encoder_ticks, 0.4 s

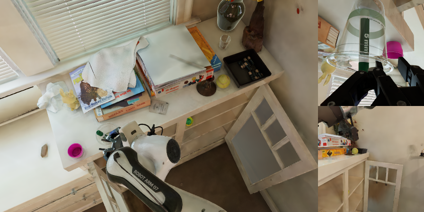R joints 27 23 3 -103 71 160 -101, 675 404 104, 43 64 -63, -89 43 -17, 32. Camera 353 269 979, 44 -11 -89, -25 -97 -1
2357,2307,2085,875,2861,3873,897,32

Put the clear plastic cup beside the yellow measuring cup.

2355,2308,2091,876,2886,3885,876,0
